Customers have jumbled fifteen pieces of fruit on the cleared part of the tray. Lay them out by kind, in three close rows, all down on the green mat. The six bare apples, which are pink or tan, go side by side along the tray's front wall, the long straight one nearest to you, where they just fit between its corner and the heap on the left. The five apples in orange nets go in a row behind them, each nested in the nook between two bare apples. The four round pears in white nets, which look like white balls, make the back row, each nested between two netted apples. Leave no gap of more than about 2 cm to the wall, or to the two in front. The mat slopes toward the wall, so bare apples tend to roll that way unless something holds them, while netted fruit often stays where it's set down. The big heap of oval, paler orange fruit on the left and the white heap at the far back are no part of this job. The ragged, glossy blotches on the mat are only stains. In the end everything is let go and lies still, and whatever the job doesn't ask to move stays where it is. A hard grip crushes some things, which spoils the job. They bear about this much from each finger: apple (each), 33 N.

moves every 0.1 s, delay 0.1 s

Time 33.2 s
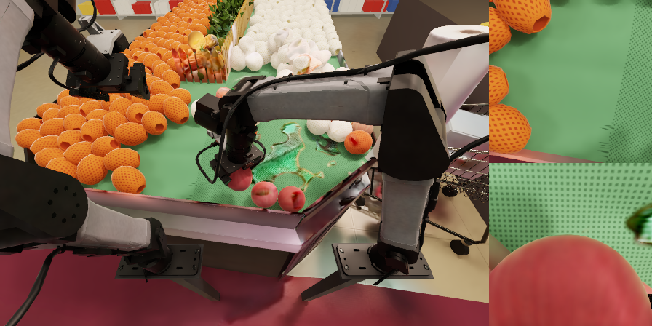C550 R488613332489599507578504562083 L429560350499588547600501501094

R497494499
R499495500
R500496500
R500497499
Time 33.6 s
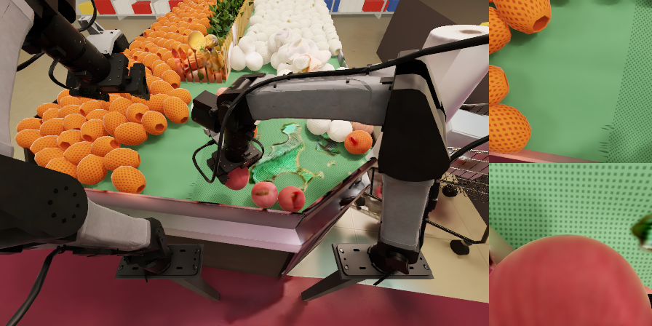C550 R486611332487599508577505564083 L429560350499588547600501501094

R501498500
R501498500
R501498500
R501498500
R501498500
R501498500
R501498500
R501498500
R501498500
R501498500
R501498500
R501498500
R501498500
R500507498499500498500
R499516496498500495500
R498529494496500493500
R498542493495499492500
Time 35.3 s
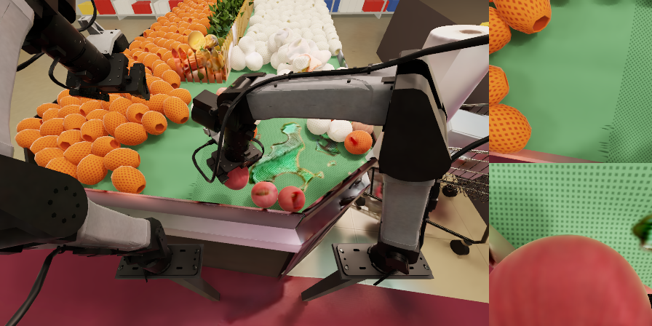C550 R486611331487599507577506564083 L429560350499588547600501501094

R498550494496500492500
R500555496496500492500
R500553497497501494500
R499548499498501496500
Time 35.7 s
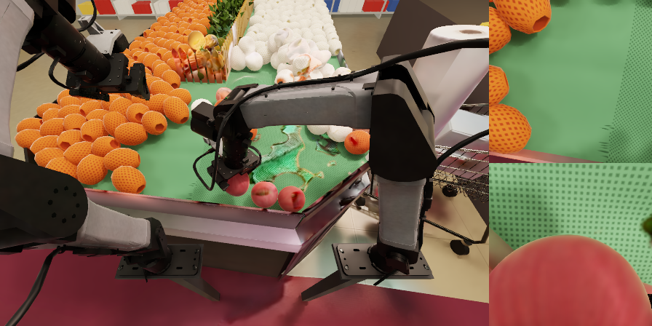C550 R487618330491600505576504564083 L429560350499588547600501501094

R498542500499501497500
R497539500499501497500
R498536499498500497500
R499536499498500496500
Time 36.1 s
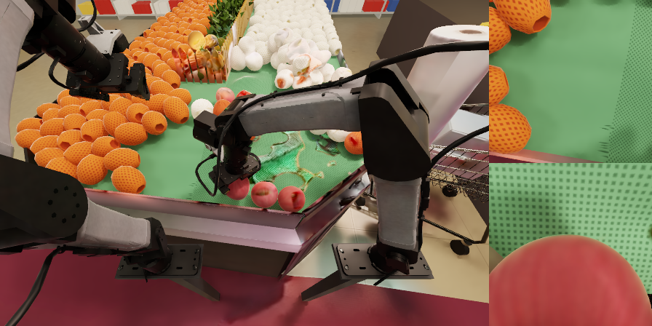C550 R486622330491599505577504564083 L429560350499588547600501501094

R501534498498500496500
R501533497498500496500
R502532497498500495514
R502530497498500495511
